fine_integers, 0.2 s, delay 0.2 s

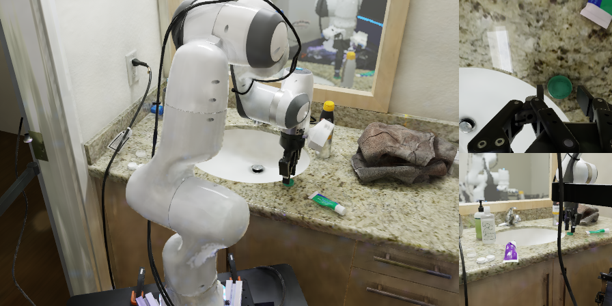R 393 -347 25, 0 0 -100, -79 61 0, 47. Camera -699 57 845, 83 -17 -54, -20 -98 0
39313,-34729,2458,-13916,28140,-43,4729

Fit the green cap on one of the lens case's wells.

39120,-34695,1448,-13919,28158,-28,4714
